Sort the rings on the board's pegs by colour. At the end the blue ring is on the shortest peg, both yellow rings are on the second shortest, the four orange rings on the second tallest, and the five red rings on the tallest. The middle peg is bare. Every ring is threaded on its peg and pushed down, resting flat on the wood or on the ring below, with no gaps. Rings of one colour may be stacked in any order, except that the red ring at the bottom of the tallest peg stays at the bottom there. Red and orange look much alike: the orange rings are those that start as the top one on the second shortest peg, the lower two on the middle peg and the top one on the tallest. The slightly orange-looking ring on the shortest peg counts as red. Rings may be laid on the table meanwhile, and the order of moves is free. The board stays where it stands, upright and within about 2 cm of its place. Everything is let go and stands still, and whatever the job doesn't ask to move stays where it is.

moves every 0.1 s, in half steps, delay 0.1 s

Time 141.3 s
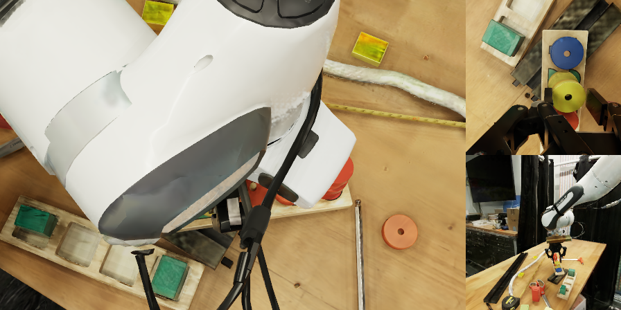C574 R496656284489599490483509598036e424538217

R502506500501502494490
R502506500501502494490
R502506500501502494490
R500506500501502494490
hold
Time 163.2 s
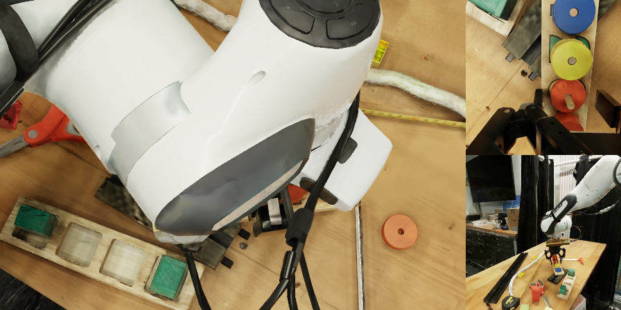C574 R506664285493599490485509599053e429543223

R498498498500498500471
R498498498500498500480
R498500498500498500487
R498500498500500500487
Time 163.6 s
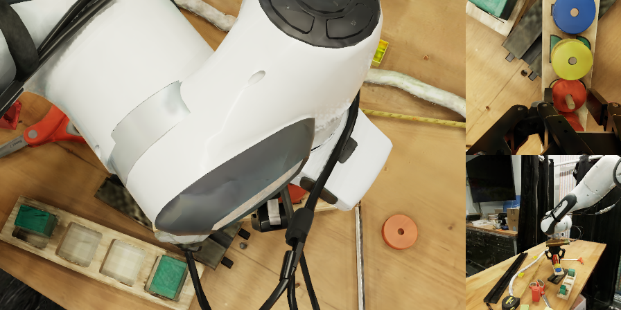C574 R506664285493599490485509599036e429543223

R498500498500500500487
hold
R499494496498500502490
R499490496497500504490
R499482496
R500472500
R502464502
R501458504
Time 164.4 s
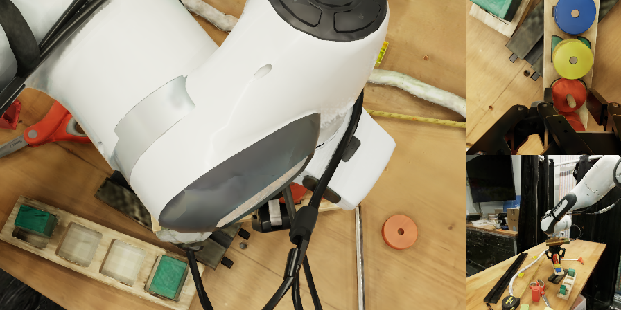C574 R506662284492599489485510598036e429543223

R501452504
R499450504
R499450504
R500452502
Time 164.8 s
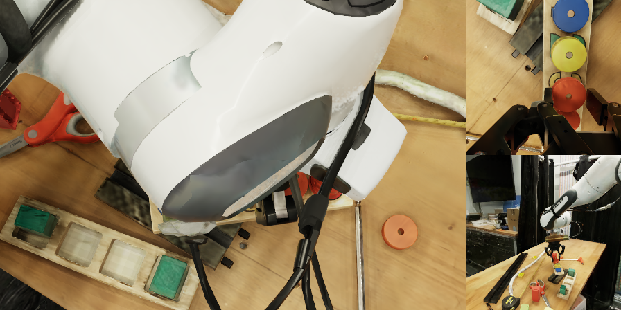C574 R506658285491599489485510598036e429542222

R499452504
R499454504
R507452507
R515452509500502498490
